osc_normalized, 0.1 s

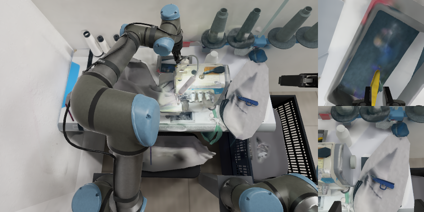R 374 -367 593, 47 0 -88, 0 -100 0, 88. L 688 -43 246, -4 -12 -99, 91 40 -9, 17. Camera 146 7 1041, 32 6 -95, 1 -100 -6

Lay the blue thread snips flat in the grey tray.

[0.000, 0.000, 0.000, 0.000, 0.000, 0.000, -1.00, -0.061, 0.099, 0.053, 0.021, 0.016, 0.205, 0.61]
